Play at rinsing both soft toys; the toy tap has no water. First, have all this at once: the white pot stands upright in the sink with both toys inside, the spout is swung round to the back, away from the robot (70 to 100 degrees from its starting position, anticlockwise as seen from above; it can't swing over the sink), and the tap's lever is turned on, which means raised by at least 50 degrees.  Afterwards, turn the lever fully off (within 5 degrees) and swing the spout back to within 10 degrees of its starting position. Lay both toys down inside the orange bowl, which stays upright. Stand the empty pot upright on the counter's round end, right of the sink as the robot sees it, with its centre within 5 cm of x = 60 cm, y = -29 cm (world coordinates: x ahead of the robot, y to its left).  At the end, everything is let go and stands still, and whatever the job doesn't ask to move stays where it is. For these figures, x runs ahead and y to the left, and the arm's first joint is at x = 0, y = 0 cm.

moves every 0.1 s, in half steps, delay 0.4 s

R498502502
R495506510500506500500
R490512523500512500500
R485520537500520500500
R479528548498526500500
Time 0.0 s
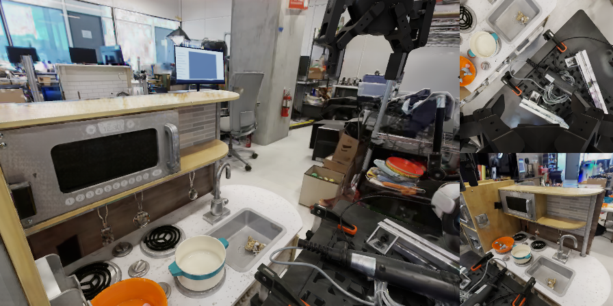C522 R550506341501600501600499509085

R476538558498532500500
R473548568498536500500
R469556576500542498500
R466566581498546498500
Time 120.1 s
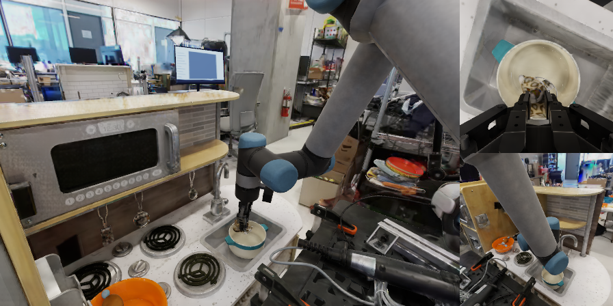C522 R516624402499600504470503405017

R500486498
R500494498
R500494498
R500496500
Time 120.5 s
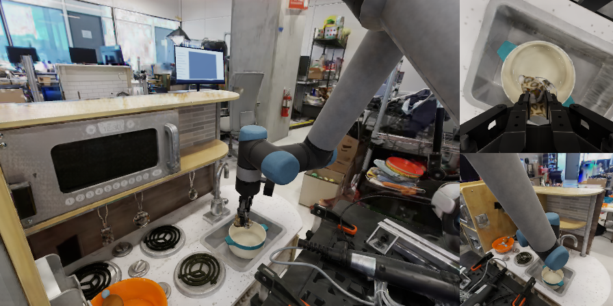C522 R517618402499600504470503405017

hold
hold
hold
R489496491
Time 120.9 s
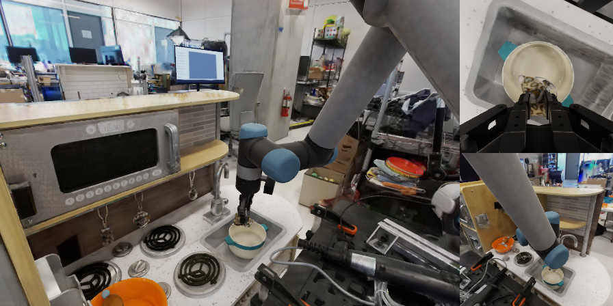C522 R517617402499600504470504405017

R462488469498504502490
R421476435498510504490
R385466400496514506490
R360458365495516508490
R352450336493518509490
R353446314491522509490
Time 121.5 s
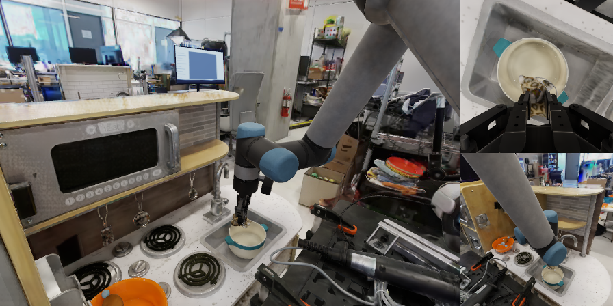C522 R513616398498600504468503405017

R366444299488522507490
R383448294488520505490
R406450302488518503490
R428458325490516501490
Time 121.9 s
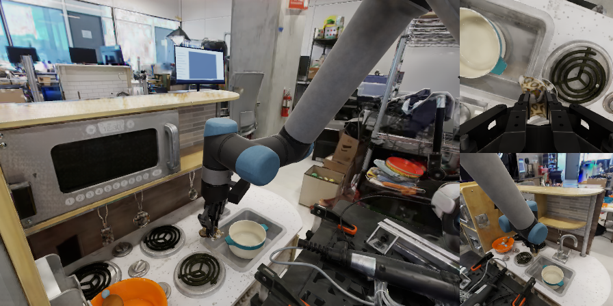C522 R485607369493600500457497410017

R452466363492514501490
R472478412496508500490
R487490461
R495498490
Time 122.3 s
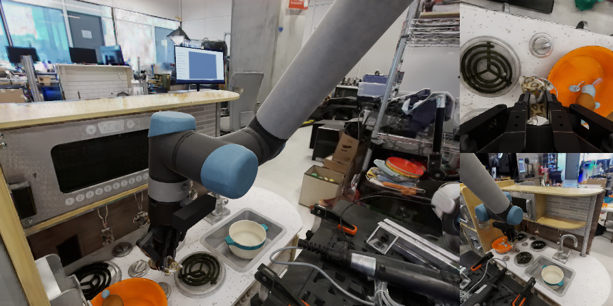C522 R469599338491599495448491415017

hold
hold
hold
R498512500
